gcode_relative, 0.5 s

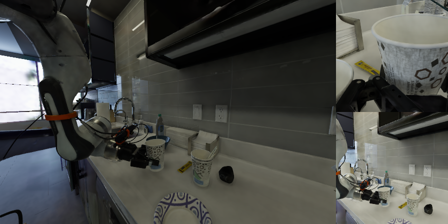R 486 -35 95, 63 -76 -19, -77 -64 -1, 71. Camera 186 -359 340, 74 67 -10, 67 -74 0

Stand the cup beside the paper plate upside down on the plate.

G91 G1 X-24.4 Y-68.6 Z8.6 A0.5 B2.3 C-13.0 S71.3
